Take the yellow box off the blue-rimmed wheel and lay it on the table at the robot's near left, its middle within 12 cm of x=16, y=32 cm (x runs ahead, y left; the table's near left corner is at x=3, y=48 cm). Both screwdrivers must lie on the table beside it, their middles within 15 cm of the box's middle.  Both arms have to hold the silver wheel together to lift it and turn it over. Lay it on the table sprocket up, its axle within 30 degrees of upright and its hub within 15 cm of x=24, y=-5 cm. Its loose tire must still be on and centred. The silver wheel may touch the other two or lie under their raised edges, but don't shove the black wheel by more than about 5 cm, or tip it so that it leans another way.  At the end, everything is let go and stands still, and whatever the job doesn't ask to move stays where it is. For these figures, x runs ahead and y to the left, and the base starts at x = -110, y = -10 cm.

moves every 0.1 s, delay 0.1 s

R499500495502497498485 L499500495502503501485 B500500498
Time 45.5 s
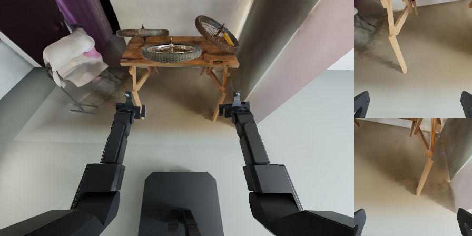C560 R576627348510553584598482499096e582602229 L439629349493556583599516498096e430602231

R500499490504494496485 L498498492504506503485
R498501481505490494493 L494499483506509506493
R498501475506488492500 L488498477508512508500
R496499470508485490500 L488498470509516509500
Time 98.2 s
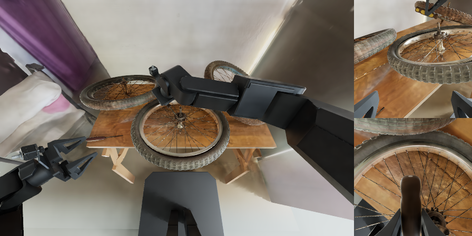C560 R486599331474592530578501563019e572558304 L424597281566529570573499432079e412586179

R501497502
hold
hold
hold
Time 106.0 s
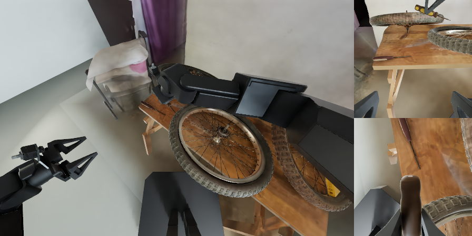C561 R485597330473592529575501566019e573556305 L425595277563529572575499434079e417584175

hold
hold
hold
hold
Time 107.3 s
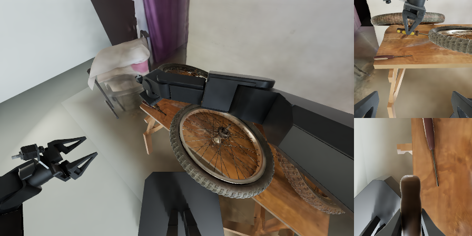C561 R468620337481598510565505576019e550555306 L426595278564529571575499434079e417584176

R515557499491498490490
R522553499495500493490
R523550497497502496490
R520545491497500498490
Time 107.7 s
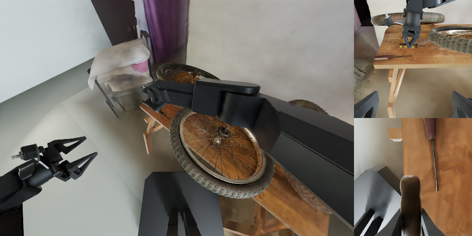C561 R473635338486599505564505577019e546559304 L426595278564529571575499434079e416584176

R520542492498500497490
R518536495499501497490
R516532497499501497490
R510526496
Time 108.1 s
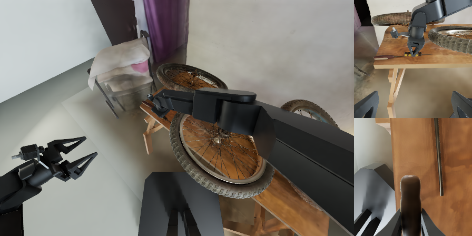C561 R478647337487599503564506577019e545563302 L426595278564529571575499434079e416584176

R506521496
R500513494
R496508492
R496506493499498499514
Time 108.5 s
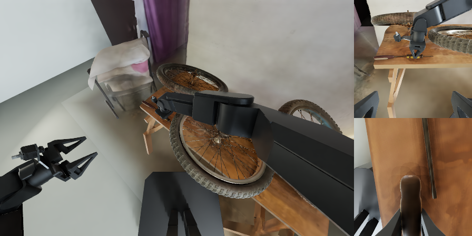C561 R481651338488599503565506576019e544565301 L426595278564529571575499434079e416584176

R498506493499499499513
R498506494500499499511e498507495
R498506493
R495504492
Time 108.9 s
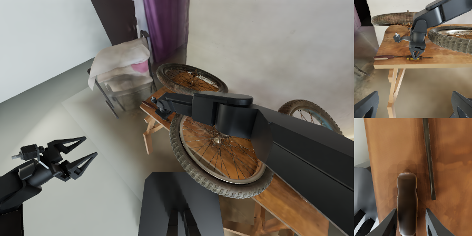C561 R481653337489599503564504577030e544565300 L426595278564529571575499434079e416584176

R497501497
R498499501
R500499501
hold
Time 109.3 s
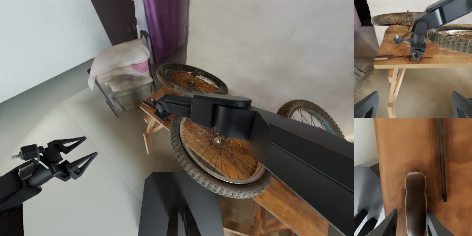C561 R480653336489599503564505577030e544566300 L426595278564529571575499434079e416584176

hold
hold
hold
R502493500
R502485499
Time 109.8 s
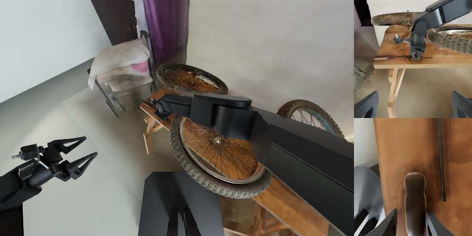C561 R480652336489599502564506576030e545566300 L426595278564529571575499434079e416584176

R501476500
R504472503
R504463507
R501458507
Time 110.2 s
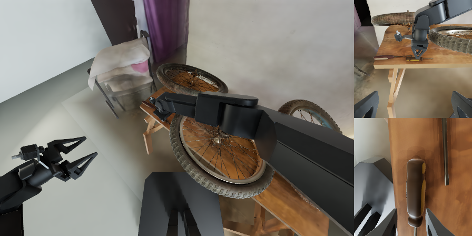C561 R481642334490600501565505576030e551564302 L426595278564529571575499434079e416584176

R499451505502499502500
R499447503
R512448499502496505500
R525451496502494507500
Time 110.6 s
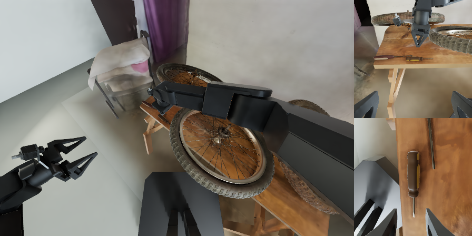C561 R483624333487599501562507578030e564559304 L426595278564529572575499434079e417584176

R546459492501494511500
R554462491502494515500
R559463490502495517500
R558465488501495518500
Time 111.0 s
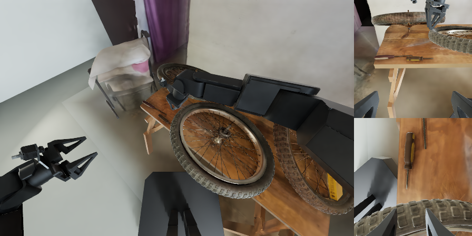C561 R503611332470595502555516582030e588555300 L426595278564529571575499434079e416584176

R557470484501497518500
R560475483501499517500
R562477482500501516500
R563477484500502515500
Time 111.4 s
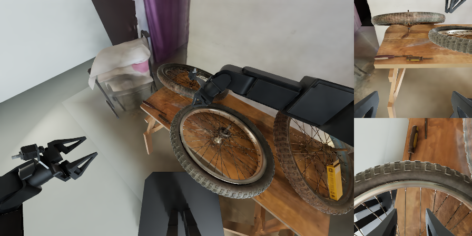C561 R529599325443582501545530584030e619549281 L426595278564529571575499434079e416584176

R563480483501503514540
R564483483501505513540e545483443
R564487479500505511540e539481443
R563489479500506510525
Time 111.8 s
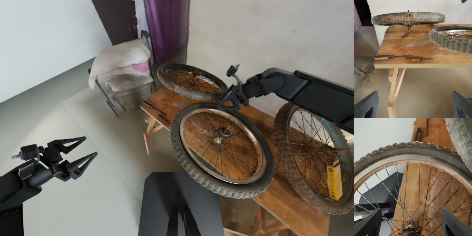C561 R550592319429570504542537583076e635542263 L426595278564529571575499434079e416584176

R566491479500508508513
R569495480499509506500
R569500476498509505500
R567501477499510504500
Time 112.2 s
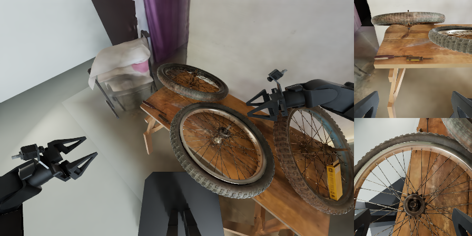C561 R576588308420559512543542580088e645528243 L426595278564529571575499434079e416584176

R568504475498511502500
R569506474499511500500
R568510472498510498500
R566511470497510497500
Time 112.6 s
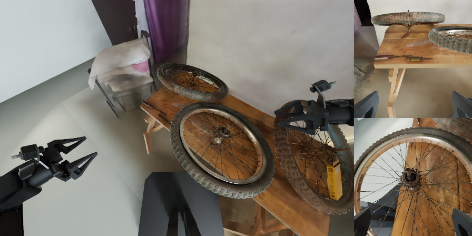C561 R598588299419555521549544575088e648517234 L426595278564529571575499434079e416584176

R565515468497510496500
R564517464496511496500
R564518463496512494500
R564519461496511493500
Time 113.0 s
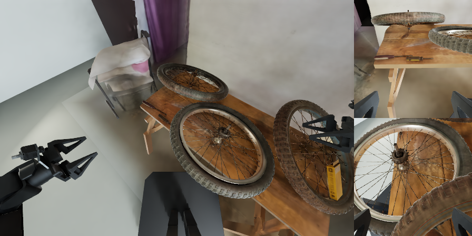C561 R620593287424556532560543568088e648509231 L426595278564529571575499434079e416584176

R562519460495511493500
R561521461495511492500
R560523458495511491500
R560523457495512490500
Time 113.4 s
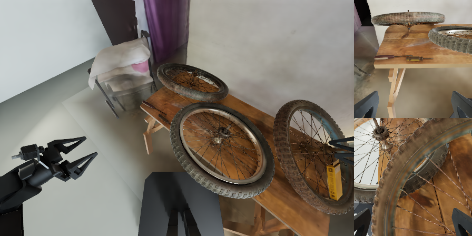C561 R642601274433562541572540557088e648508231 L426595278564529571575499434079e416584176

R557525456494510489500
R553526458495510489500
R544526463495509491500
R535527464494508492500
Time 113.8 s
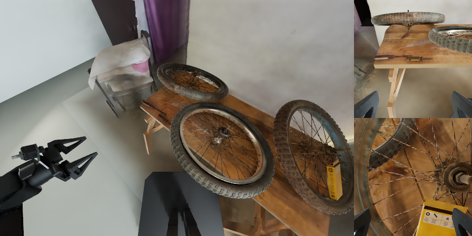C561 R664611258450573546585530544088e648513234 L426595278564529571575499434079e416584176

R529522473496506493500
R525517476497506494500
R518514484498504495500
R511511487497503497500
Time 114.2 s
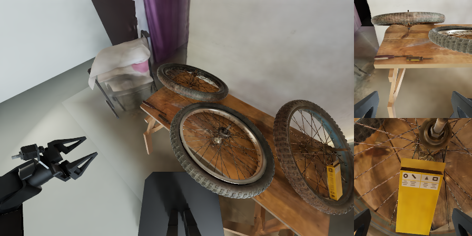C561 R672617251458577547589526537088e648520235 L426595278564529571575499434079e416584176

R506506494
R504503495
R503501495
R502502495
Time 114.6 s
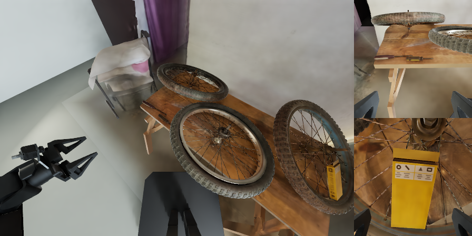C561 R673618251459578548590525537088e648521235 L426595278564529571575499434079e416584176

R501502495
R501502496
R501501498
hold
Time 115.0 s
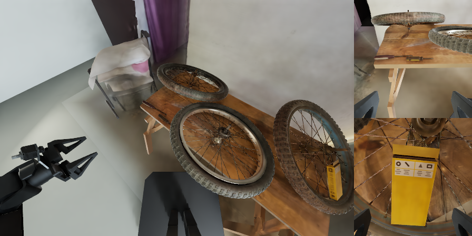C561 R673618250459578547590525536088e648523235 L426595278564529571575499434079e416584176

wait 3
R496509502500503502500
R493518504500506505500
R487527505499505506500
R488529509500505504500
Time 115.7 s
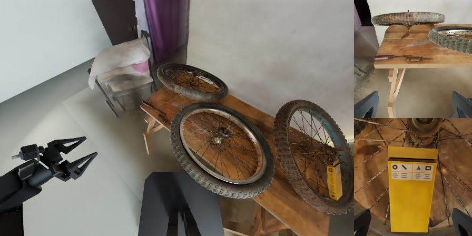C561 R671624252459576550591529530088e647527236 L426595278564529571575499434079e416584176

R491521511500502502500
R494515511
R496509513
R496506516503501500500
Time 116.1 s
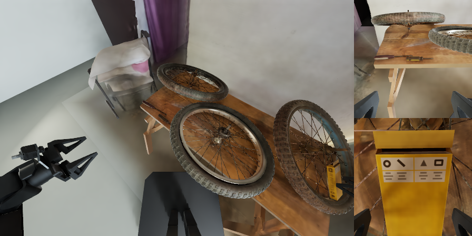C561 R667632253458577549590532528088e646535236 L426595278564529571575499434079e416584176

R498503513503501500500
R499500510
R501497510
R502496509
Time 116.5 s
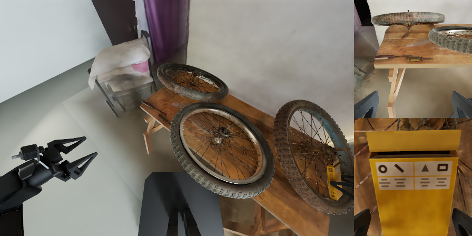C561 R666634254458576549591532527088e646536237 L426595278564529571575499434079e416584176

R501496509
R501496509
R501496508
R500498505
R500499502
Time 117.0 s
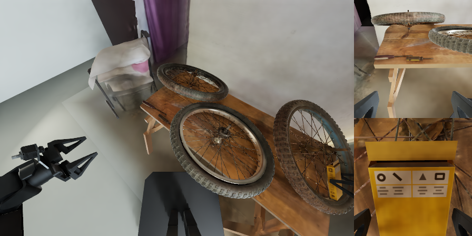C561 R666634256458575551591532528088e646536237 L426595278564529571575499434079e416584176

hold
hold
R500500501500500500495
R500499501500500500495
R500500500500500500490
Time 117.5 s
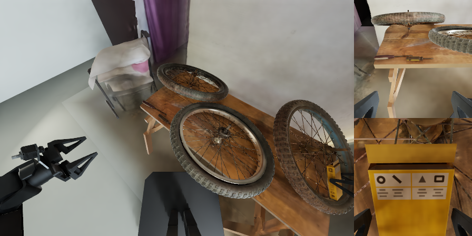C561 R666634256458575551591532528084e646536237 L426595278564529571575499434079e416584176

R500500500500500500490
R500500499500500500490
R500500499500500500490
R499500499500500500490
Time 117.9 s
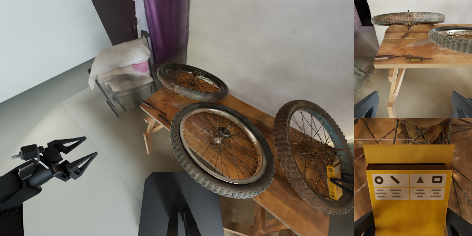C561 R667634256459576551591531528068e646536237 L426595278564529571575499434079e416584176

R499500499500500500490
R498500499500500501490
R498501499500500501490
R500501499500499499490
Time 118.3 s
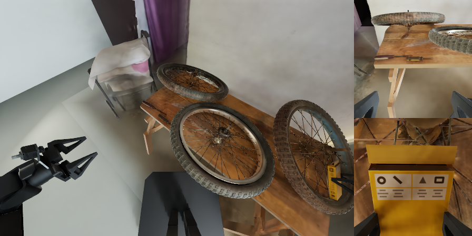C561 R666633256459575551591531528062e646536237 L426595278564529571575499434079e416584176

R501500498499499499495
R499501499499500500495
R503494495500500500495
R507486490500500500505
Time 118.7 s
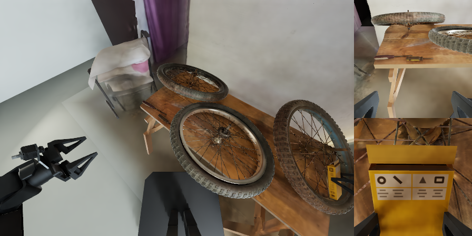C561 R666632257458574553591531528062e646533237 L426595278564529571575499434079e416584176

R511473484498497500500
R515464479496495499500
R504457493497491500500
R487457504496487503500
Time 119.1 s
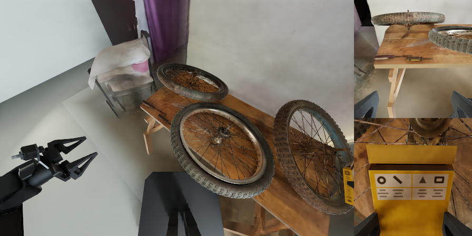C561 R669621250454577544588533534062e647525235 L426595278564529571575499434079e416584176

R471457527500486506500
R463461533501485505500
R455465536501485505500
R450466537501485505500
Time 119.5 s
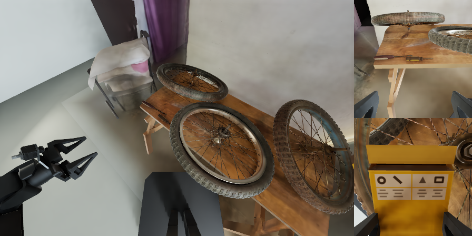C561 R656607259442576529577540549062e648511232 L426595278564529571575499434079e416584176

R450470540503487505500
R450473536503488504500
R451477533503489502500
R451477532503489501500
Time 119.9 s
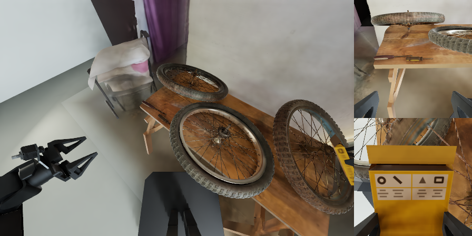C561 R635597274435574518566543562062e647504229 L426595278564529571575499434079e416584176

R449478533503489501500
R446479535503489501500
R442482536504489501500
R436485536505489502500
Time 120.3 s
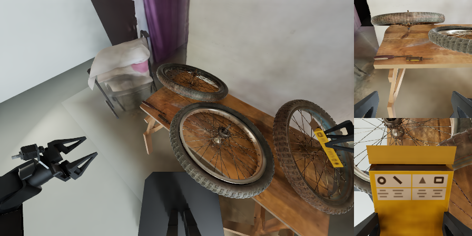C561 R616590288435575511558540571062e648507229 L426595278564529571575499434079e416584176

R434486534504490501500
R436485534505491500500
R434485534505490500500
R434486533505491500500e497550522
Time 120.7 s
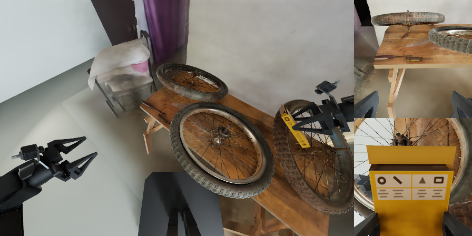C561 R593587301438578507553534578062e647521235 L426595278564529571575499434079e416584176

R432487534506492500500e492555528
R432491530505492500500
R433494528506492498500
R434493531507493496500
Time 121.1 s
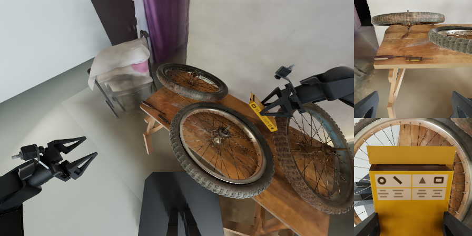C561 R571585313440580508548528583062e642537247 L426595278564529571575499434079e416584176

R435498526505493495500
R433500527506494495500
R434502525506495494500
R434503524505495493500
